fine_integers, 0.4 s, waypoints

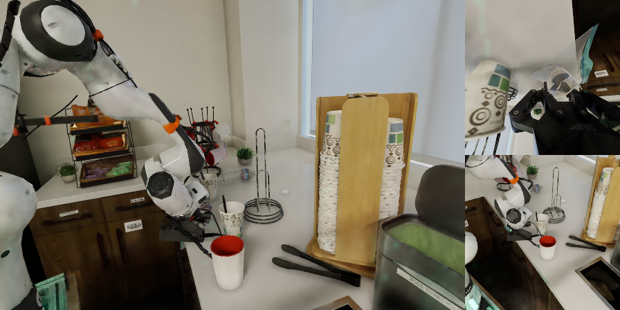R 499 187 34, 49 48 -73, -70 71 0, 45. Camera 161 -549 503, 55 79 -27, 81 -58 -7
49895,18729,3425,-9178,22413,3600,4472

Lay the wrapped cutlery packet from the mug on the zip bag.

49895,18729,3425,-9152,22460,3642,6610
